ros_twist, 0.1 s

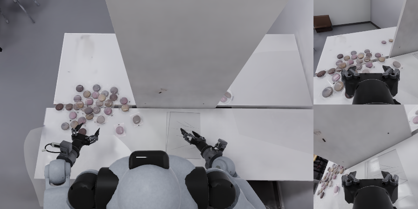R 280 -173 110, 70 42 -58, -5 -78 -62, 85. L 297 314 169, 78 -25 -57, -30 -95 1, 90. Camera 7 -20 1326, 33 0 -95, -1 -100 -1

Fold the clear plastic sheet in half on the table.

right_twist: {linear: {x: 0.004, y: -0.017, z: -0.002}, angular: {x: 0.00, y: 0.00, z: 0.00}}
right_gripper: {position: 0.090}
left_twist: {linear: {x: 0.000, y: 0.000, z: 0.000}, angular: {x: 0.00, y: 0.00, z: 0.00}}
left_gripper: {position: 0.090}
